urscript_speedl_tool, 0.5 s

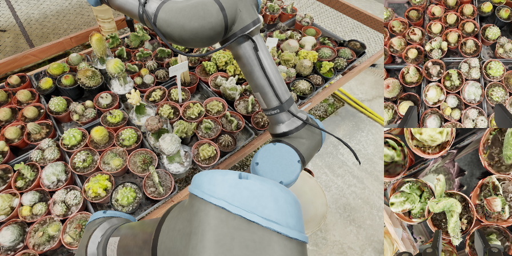R -270 607 958, -2 99 13, 19 14 -97, 42. L -494 340 195, -29 88 38, 81 1 59, 88. Camera 789, 0 83 56, 100 0 0

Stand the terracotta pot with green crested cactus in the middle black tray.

speedl(in_tool([-0.005, -0.004, 0.024, 0.00, 0.00, 0.02]), a=5) # right
rq_move(132) # right
speedl(in_tool([0.000, 0.000, 0.000, 0.00, 0.00, 0.00]), a=5) # left
rq_move(0) # left
